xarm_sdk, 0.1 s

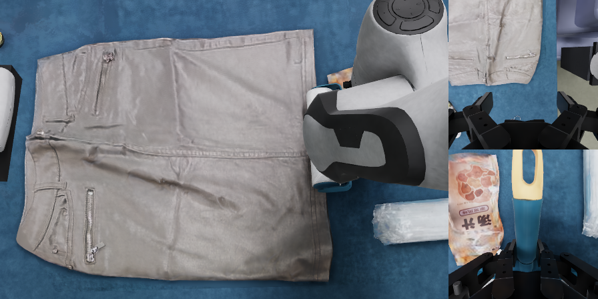R 473 -231 62, -1 -13 -99, -100 -2 1, 25. L 327 246 315, 0 -1 -100, -100 2 0, 85. Camera 152 0 869, 34 0 -94, -1 -100 0
right.set_servo_cartesian([473.5, -230.9, 62.4, 179.1, -7.5, -88.8])
right.set_gripper_position(250)
left.set_servo_cartesian([326.6, 245.7, 315.4, -180.0, -0.5, -91.0])
left.set_gripper_position(850)

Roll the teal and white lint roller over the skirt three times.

right.set_servo_cartesian([474.2, -188.5, 100.1, 179.8, -8.0, -88.3])
right.set_gripper_position(0)
